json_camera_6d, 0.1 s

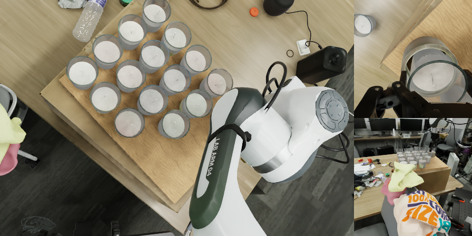R 153 -1 855, -25 2 97, -97 -5 -25, 69. Camera 1114, 26 -12 -96
{"arm": {"position": [0.153, -0.001, 0.855], "rotation": [-0.041, 0.999, -0.030, -0.966, -0.047, -0.253], "gripper": 0.069}}

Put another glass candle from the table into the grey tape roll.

{"arm": {"position": [0.155, -0.003, 0.856], "rotation": [-0.041, 0.999, -0.033, -0.967, -0.048, -0.251], "gripper": 0.028}}
